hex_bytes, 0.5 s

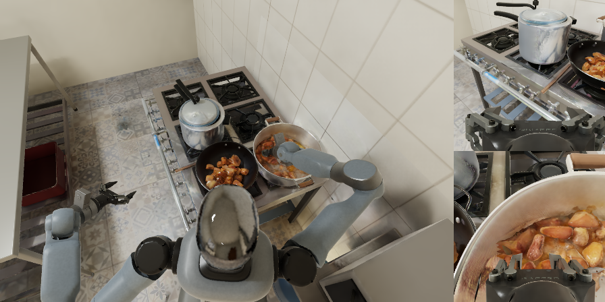R 242 1116 770, -18 81 56, 95 -1 31, 43. L -427 971 473, 35 58 74, 90 1 -44, 103. Camera 1210, 2 82 57, 100 -2 0

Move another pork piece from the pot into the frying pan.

80380292080080080094E800800800800800800000
